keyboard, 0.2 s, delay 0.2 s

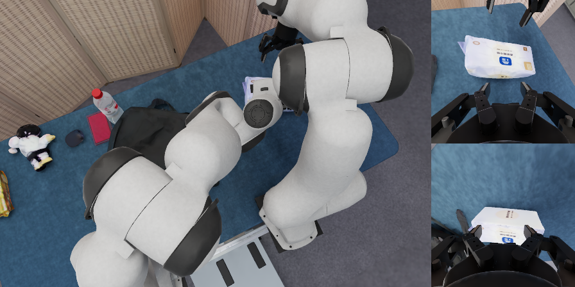R 217 885 575, -15 92 -37, 99 14 -3, 85. L 198 882 396, 30 85 44, 95 -32 -3, 60. Camera 1036, 0 96 28, 100 0 0

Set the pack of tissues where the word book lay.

R> x1
